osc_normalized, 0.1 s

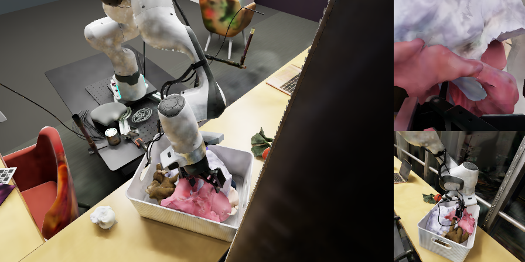R 697 -67 147, 27 13 -95, 85 43 30, 88. Camera 964 -311 827, -53 41 -74, 61 79 0

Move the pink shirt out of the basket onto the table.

[0.000, -0.001, -0.002, 0.000, 0.000, 0.000, -1.00]
